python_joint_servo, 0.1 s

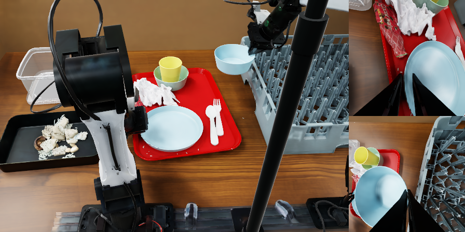R joints 14 111 97 -48 -8 7, 457 -102 171, 40 26 -88, 21 -96 -19, 4. L joints 13 84 22 7 26 4, 299 234 27, 60 -33 -73, -11 -94 33, 23. Camera -335 164 626, 75 -3 -67, -4 -100 0
right.servo_j([0.249, 1.940, 1.699, -0.840, -0.136, 0.115])
right.gripper.move(0.004)
left.servo_j([0.227, 1.468, 0.380, 0.122, 0.447, 0.068])
left.gripper.move(0.023)

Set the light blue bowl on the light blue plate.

right.gripper.move(0.000)
left.servo_j([0.258, 1.357, 0.391, -0.016, 0.461, 0.094])
left.gripper.move(0.024)
